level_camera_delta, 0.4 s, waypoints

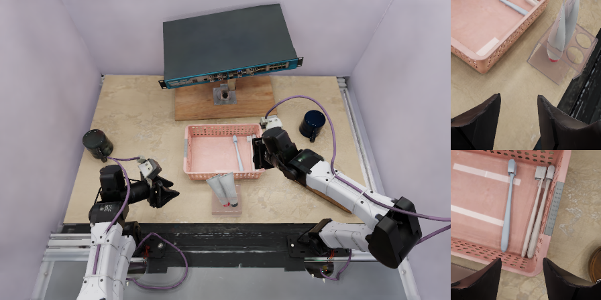R 131 822 427, -26 71 66, 96 9 28, 44. L -161 837 319, 82 34 47, 56 -25 -79, 42. Camera 970, 1 88 48, 100 -1 0

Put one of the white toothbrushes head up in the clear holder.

R482508553466522485495 L500500500500500500499
